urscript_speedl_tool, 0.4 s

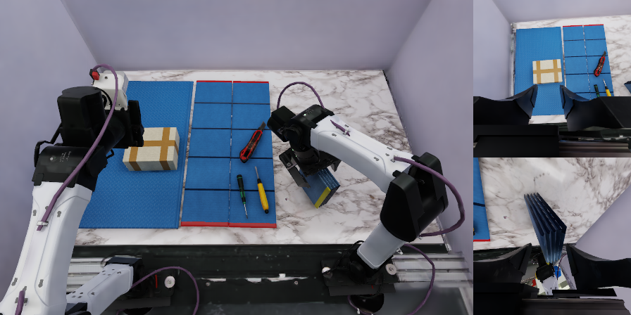R 232 719 354, 36 92 16, 82 -40 42, 77. L -257 554 396, 3 54 84, 100 1 -4, 48. Camera 851, 0 87 49, 100 0 0

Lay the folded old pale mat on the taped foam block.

speedl(in_tool([0.001, 0.000, 0.001, 0.00, 0.00, 0.00]), a=5) # right
rq_move(7) # right
speedl(in_tool([0.000, 0.000, 0.000, 0.00, 0.00, 0.00]), a=5) # left
rq_move(102) # left
